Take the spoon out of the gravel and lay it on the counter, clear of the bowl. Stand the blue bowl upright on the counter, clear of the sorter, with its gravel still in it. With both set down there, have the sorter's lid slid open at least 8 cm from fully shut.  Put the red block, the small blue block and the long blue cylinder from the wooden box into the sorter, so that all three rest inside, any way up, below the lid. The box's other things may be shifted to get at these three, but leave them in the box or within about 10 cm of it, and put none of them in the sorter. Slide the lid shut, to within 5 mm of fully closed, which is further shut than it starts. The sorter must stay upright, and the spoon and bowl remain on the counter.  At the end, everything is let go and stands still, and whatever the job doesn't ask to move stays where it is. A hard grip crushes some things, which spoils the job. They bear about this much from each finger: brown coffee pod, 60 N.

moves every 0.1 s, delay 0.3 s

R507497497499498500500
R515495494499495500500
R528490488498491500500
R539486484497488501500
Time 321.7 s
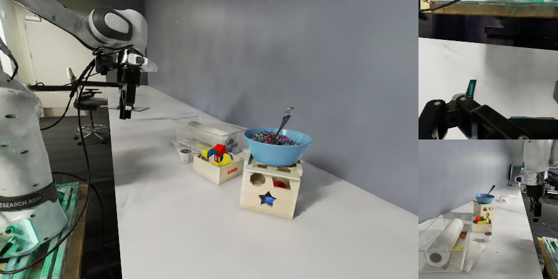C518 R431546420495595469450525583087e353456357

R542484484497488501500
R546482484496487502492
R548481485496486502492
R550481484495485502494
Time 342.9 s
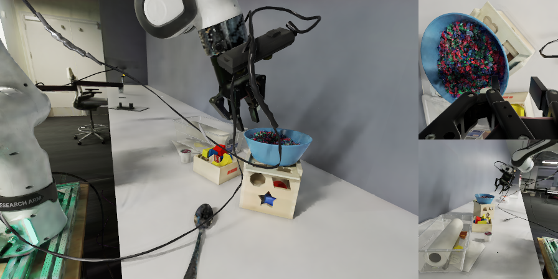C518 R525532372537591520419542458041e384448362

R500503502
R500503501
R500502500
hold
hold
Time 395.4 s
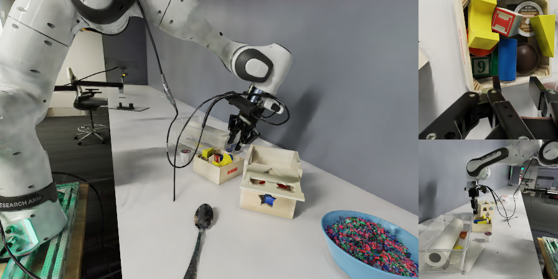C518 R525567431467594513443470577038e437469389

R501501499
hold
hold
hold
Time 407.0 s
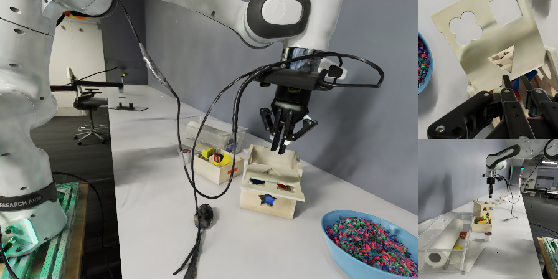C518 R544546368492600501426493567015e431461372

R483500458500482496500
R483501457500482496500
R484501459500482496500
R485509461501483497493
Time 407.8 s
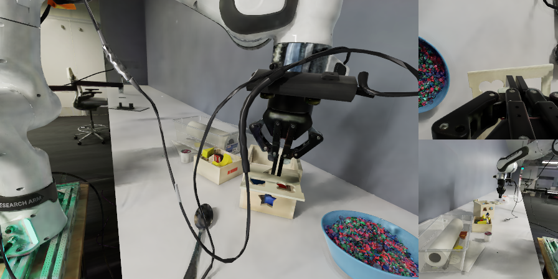C518 R535548342497600500407498537003e422456366

R499529501
R506522517
R513514531
R514508530
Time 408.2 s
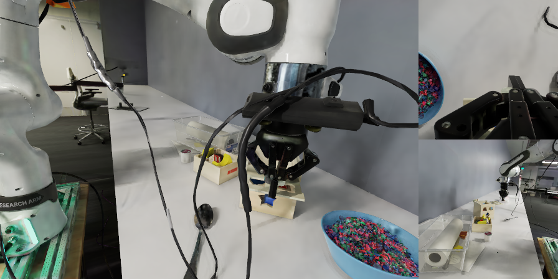C518 R532556335499600499404499529001e421456365

R517505537
R518504540
R516503533501503499500
R518503536501503499500
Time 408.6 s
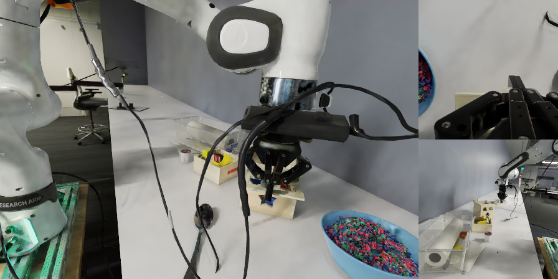C518 R533560342499600500403499526001e422456366

R519503534501503500500
R519503533501503500500
R519503531500504500500
R519502527500504500500
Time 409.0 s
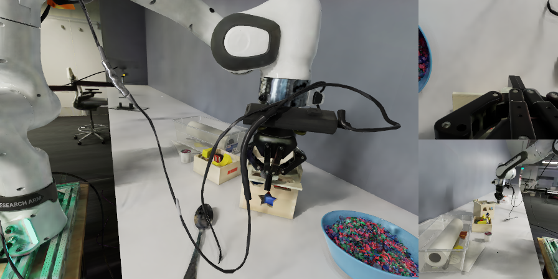C518 R535560351500600500403500525001e422456368

R518502522500503500500
R517502518500503500500
R516502514500503501500
R515502513500503501500
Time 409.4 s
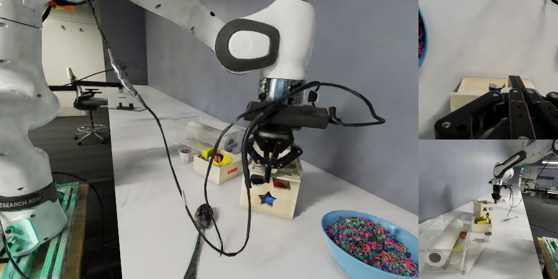C518 R537560360500600500403500526001e423457370

R515502513500503501500
R514501513500503501500
R513501513500503501500
R512501510500503501500
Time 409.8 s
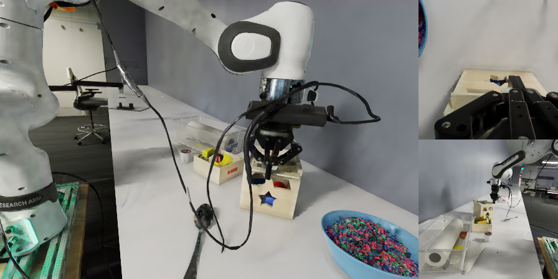C518 R538560363500600500403500526001e424457370

R511501507500503501500
R511501505500503501500
R510501504500503501500
R510501504500503501500
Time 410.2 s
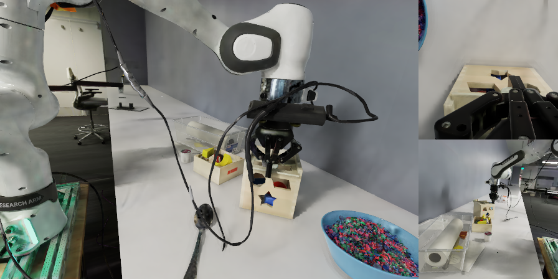C518 R539560366500600500403500525001e425457371

R510501504500503501500
R509501504500503501500
R506501503
R504500501
hold
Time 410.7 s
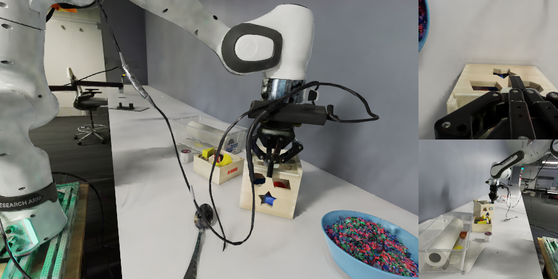C518 R541561366501600500404500527001e425458371

hold
R498499501
R497499501
R497500501
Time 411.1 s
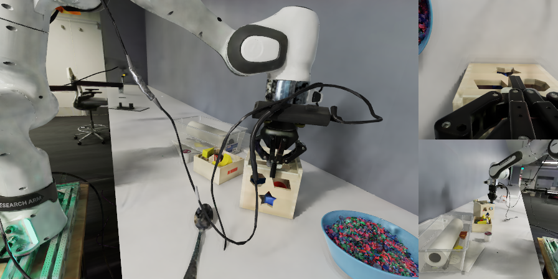C518 R543561367500600500404500528001e428459372

R497500501
R497500501
R497500501
R497500501
R497500501
R497500501
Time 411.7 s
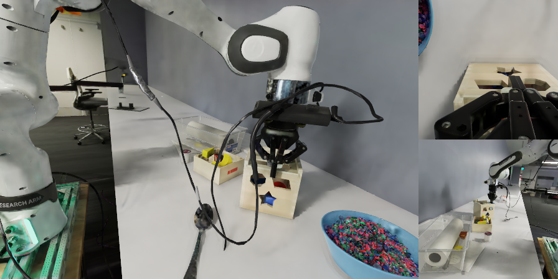C518 R543561367499600500404499529001e428459372

R497500501
R497500501
R498499501
R498499500
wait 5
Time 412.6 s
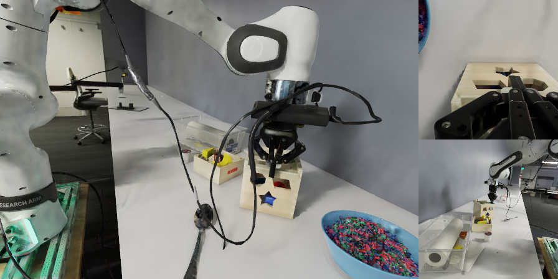C518 R542561367499600500404499529001e427459372

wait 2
R498497489
R495494479
R493476472500500500526
R491459469500500500526
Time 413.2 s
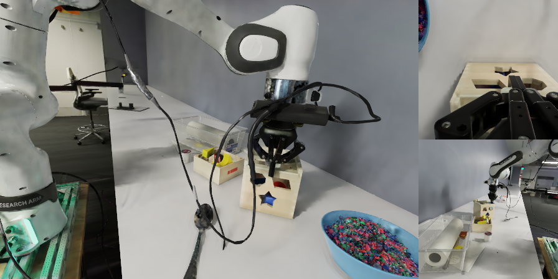C518 R542561367499600500404499529001e427459371

R491442475500500500540
R494430482500500500540
R497433489500500501540
R500441491499500501540
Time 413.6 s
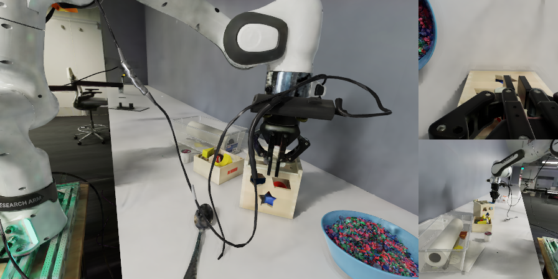C518 R540555360500600501404500529017e424457370

R502463492499500502540
R504482492499500502531
R505495492498500502522
R505501492498500502512
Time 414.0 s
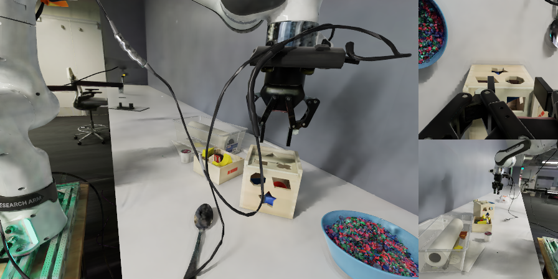C518 R538536358501600502404501529054e418454369

R505501492
R505501492
R506501493
R506500494
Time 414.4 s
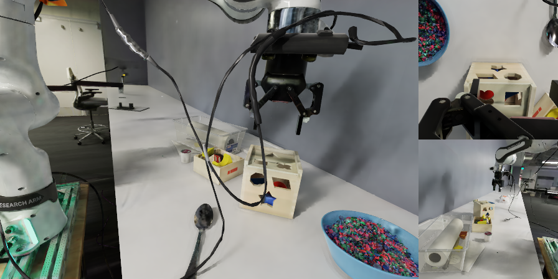C518 R537533358501600502404500528081e417454369

R505500496
R503499499
hold
hold
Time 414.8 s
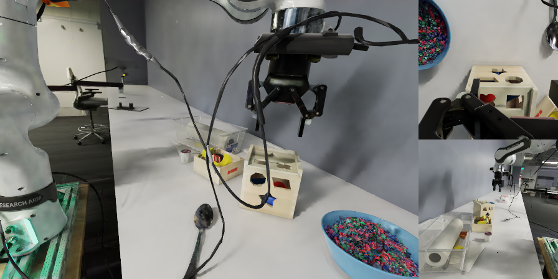C518 R538533357500600501404499529080e419455369

hold
hold
hold
hold
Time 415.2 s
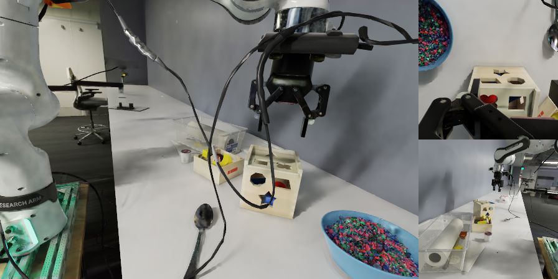C518 R539533356499600500404499528080e420455369

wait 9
R498501500
R498501500
R498501500
hold
hold
hold
hold
hold
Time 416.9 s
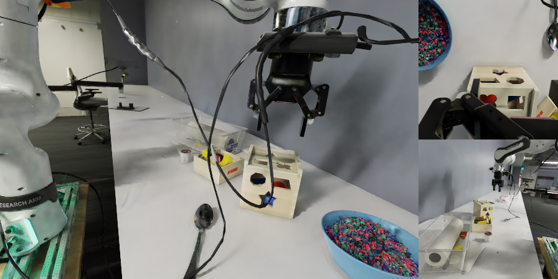C518 R539533356499600500404499528080e420455369

hold
hold
hold
hold
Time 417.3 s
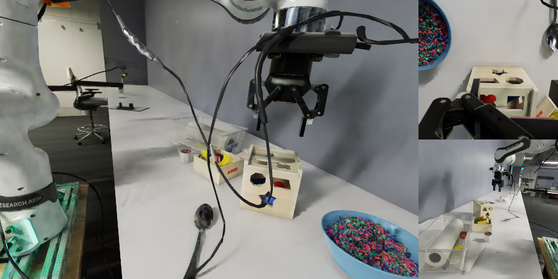C518 R538533356499600500404499528080e420455369

hold
hold
hold
hold
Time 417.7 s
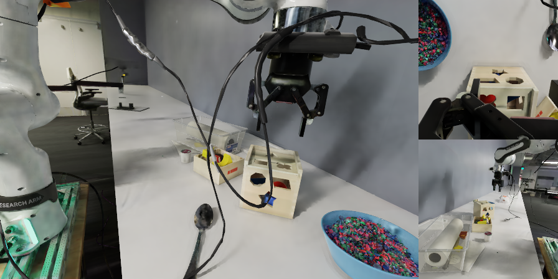C518 R538533356499600500404499528080e420455369

hold
hold
hold
hold
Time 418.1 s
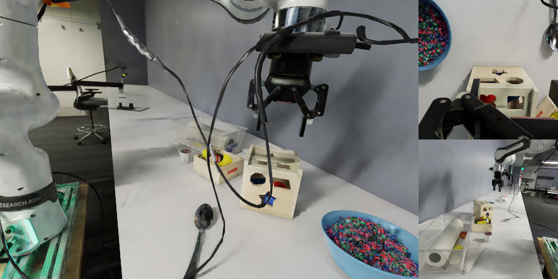C518 R538533356499600500404499529080e420455369

done
